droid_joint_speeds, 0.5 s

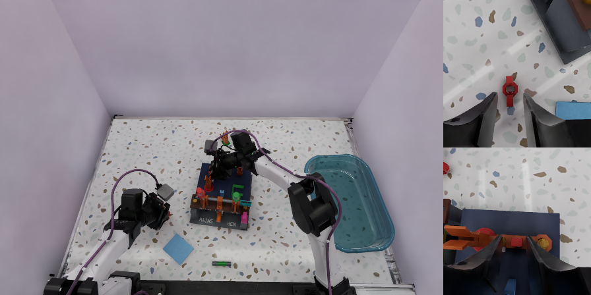R joints 31 127 96 -15 -46 -35, 409 70 92, 4 87 -49, 100 -6 -4, 28. L joints -4 64 24 -9 21 24, 258 237 53, 58 -41 -71, -58 -82 0, 33. Camera -94 14 996, 56 1 -83, 1 -100 -1

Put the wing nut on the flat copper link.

[0.00, 0.00, 0.01, -0.01, 0.00, 0.01, 0.66, -0.03, 0.07, -0.01, 0.09, -0.02, -0.02, 0.61]
